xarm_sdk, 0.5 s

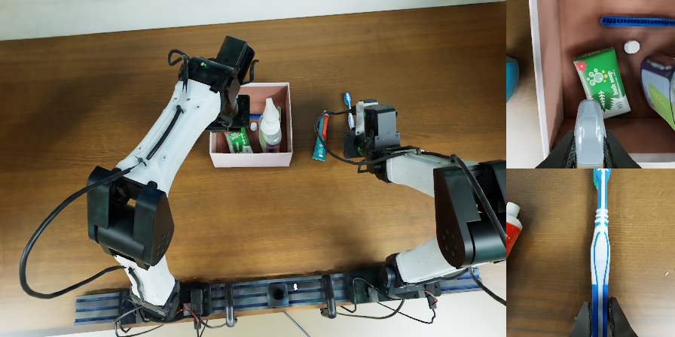R 365 -233 18, 61 0 -79, 2 -100 2, 11. L 365 81 144, 20 -1 -98, -8 -100 0, 16. Camera -3 45 865, 33 -1 -94, -8 -100 -1
right.set_servo_cartesian([365.2, -232.9, 18.0, 178.6, -37.5, 1.9])
right.set_gripper_position(93)
left.set_servo_cartesian([365.3, 80.7, 144.2, -179.8, -11.8, -4.4])
left.set_gripper_position(140)

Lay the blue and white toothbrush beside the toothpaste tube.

right.set_servo_cartesian([371.0, -229.9, 22.3, 179.7, -38.6, 1.7])
right.set_gripper_position(42)
left.set_servo_cartesian([363.4, 81.6, 141.1, -179.7, -11.3, -4.5])
left.set_gripper_position(83)
